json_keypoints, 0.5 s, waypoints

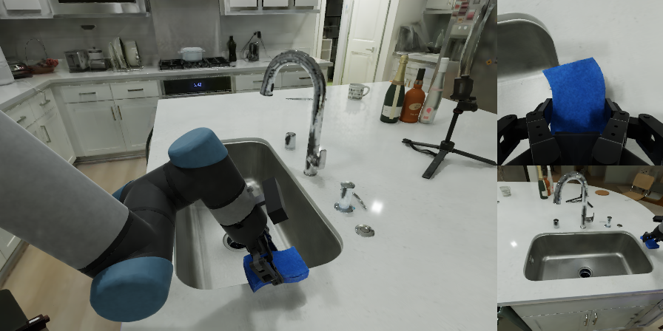R 521 -330 62, 27 -34 -90, -78 -63 0, 59. Camera 201 -511 487, 70 52 -49, 59 -81 -2
{"arm": {"points": [488.2, -289.3, 170.0, 552.0, -305.1, 62.1, 490.3, -354.6, 61.8]}}

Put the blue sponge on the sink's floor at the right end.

{"arm": {"points": [562.9, -230.3, 163.9, 587.2, -280.8, 55.9, 546.7, -284.0, 55.9]}}
